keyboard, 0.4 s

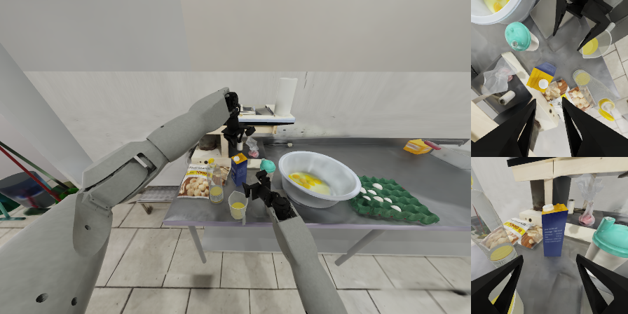R 81 491 483, -44 19 88, 89 1 45, 89. L 4 323 577, 16 98 9, -56 16 -81, 43. Base. Camera 644, 0 57 82, 100 0 0

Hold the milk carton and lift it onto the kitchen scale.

L> x1 B 19 3 0.0
